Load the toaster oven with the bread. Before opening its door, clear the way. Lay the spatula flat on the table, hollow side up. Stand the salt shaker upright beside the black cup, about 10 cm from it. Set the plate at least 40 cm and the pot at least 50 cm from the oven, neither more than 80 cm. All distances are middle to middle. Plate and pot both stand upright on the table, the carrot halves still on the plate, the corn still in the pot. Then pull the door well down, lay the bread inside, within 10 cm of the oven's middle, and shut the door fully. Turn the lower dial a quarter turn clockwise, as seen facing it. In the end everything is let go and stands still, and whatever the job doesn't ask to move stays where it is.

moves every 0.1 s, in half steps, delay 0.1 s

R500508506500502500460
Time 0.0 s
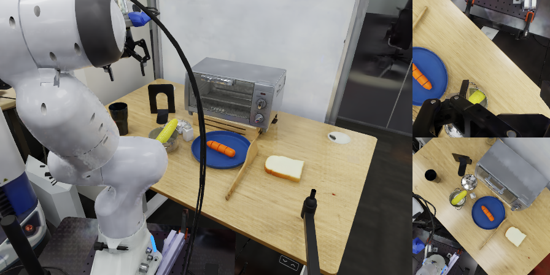C534 R443592466513598484402510481088e447527358

R501516513502504501460
R500540531504508501460
R500560548506514502460
R501556544503514503464
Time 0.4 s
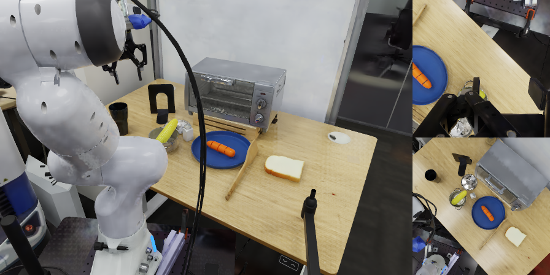C534 R443594468513598486402510482059e447527359

R500562548503516503474
R498566553505518503484
R497572559507520504495
R496556545505516505500
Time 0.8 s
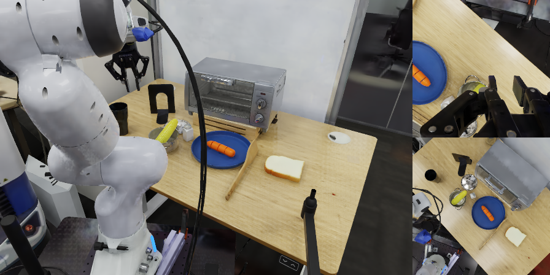C534 R443605476511599488401510489028e446525365

R496558545505516505500
R497562551507518506500
R497570557507520504500
R499556543505516503500
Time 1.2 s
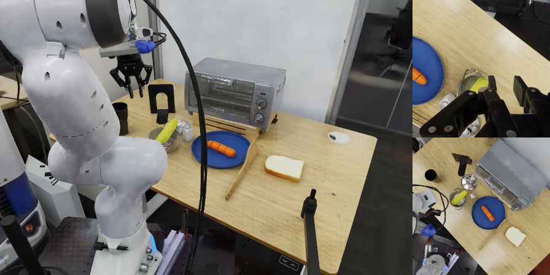C534 R443613482509599490401509495029e446524371

R498558547505516503500
R497562551505518503500
R495570559507520504500
R496556545505516505500
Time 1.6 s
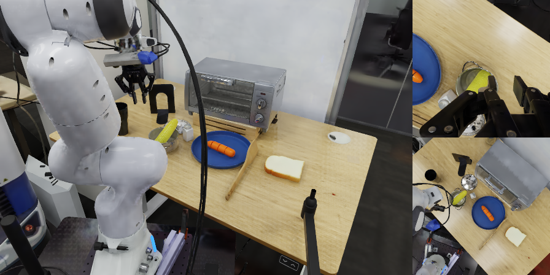C534 R443622488508599492400508502029e446523378

R496560546505516505500
R497564551505516503500
R497572559507518504500
R496556546505516503500
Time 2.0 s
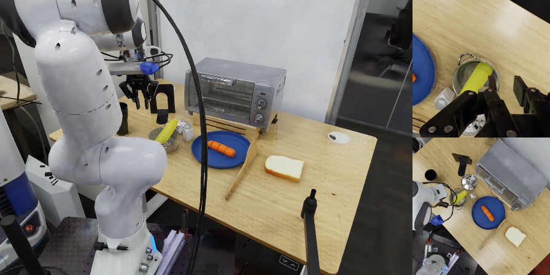C534 R443631495505600495401506509029e447523387

R495560548503516503500
R496562553505518503500
R497562559505518503500
R496552553505514503500
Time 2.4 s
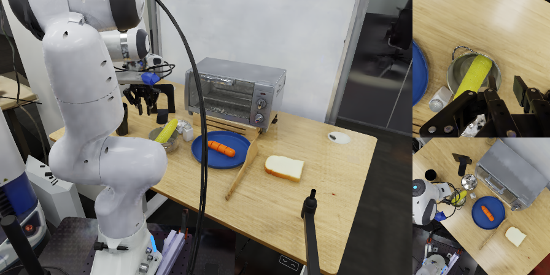C534 R443642502504600498401504517029e447524396

R497548549503514503500
R496540545503512503500
R497534543503512503500
R498528539503510503500
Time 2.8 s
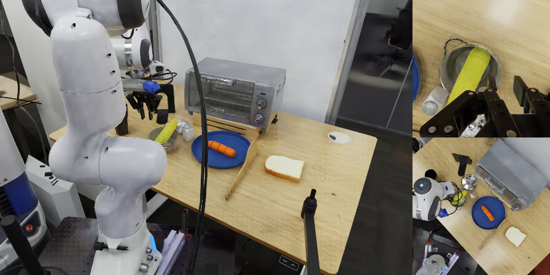C534 R443648506502600499402503521029e448525403

R497524534502510501500
R498520531502508501500
R498512524502506501500
R498512522502506501500
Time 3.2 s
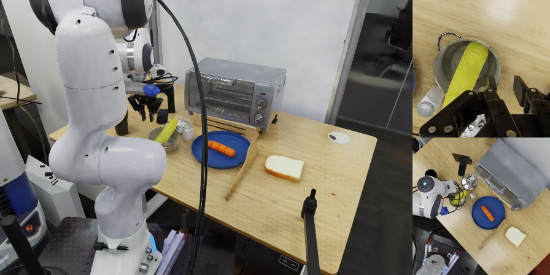C534 R443652510501600500403502524029e448526408

R500510523502506501500
R500512523502506501500
R500512523502506501500
R501510519
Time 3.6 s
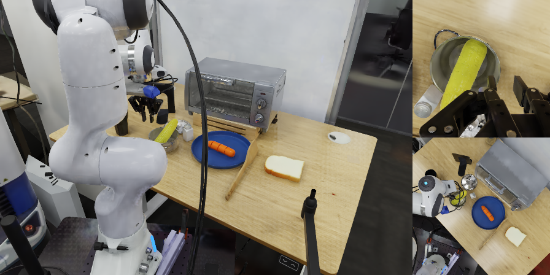C534 R443653511501600500403501525029e448527410

R500506516
R501502513
R501500513
R501498513
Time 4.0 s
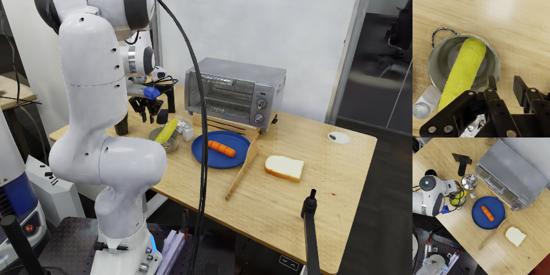C534 R443655512501600500403501526029e449527411

R501498513
R501500511
R500502506
hold
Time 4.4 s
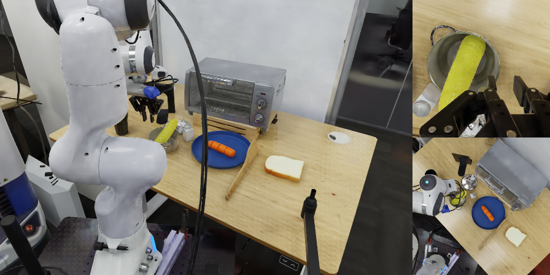C534 R443654513501600501404501527029e449527412

hold
hold
hold
hold
R502508501
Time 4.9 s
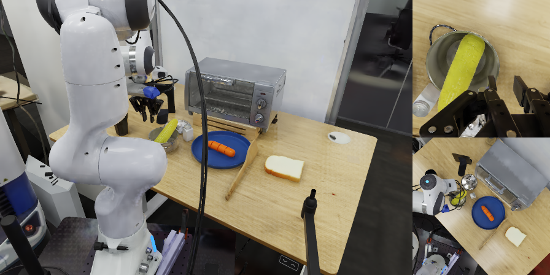C534 R443655514501600501404501528029e449528413

R500516500
R500540500
R500560500
R501556498
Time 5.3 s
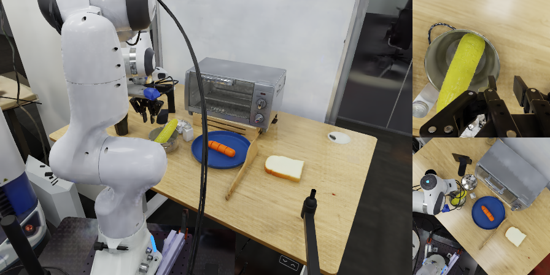C534 R443658514501600501404501527029e449528415

R501558496
R502552494
R503546495
R504540493
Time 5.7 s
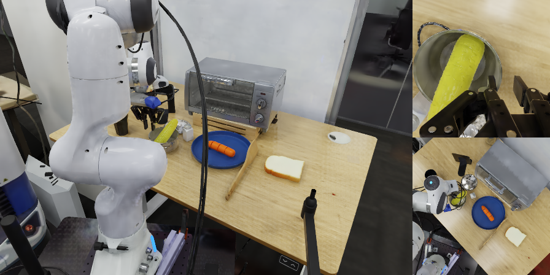C534 R443665515501600501404501527029e449531420

R504528493
R504522493
R504520493
R504520493
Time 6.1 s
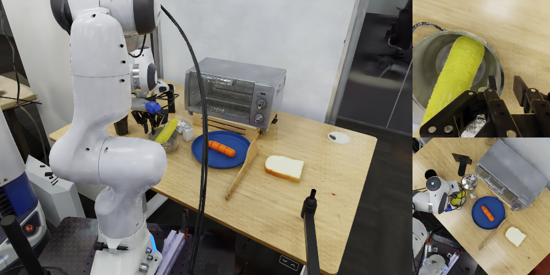C534 R442670515501600501404501527029e450532423

R505520491
R506520491
R506516491
R506516491
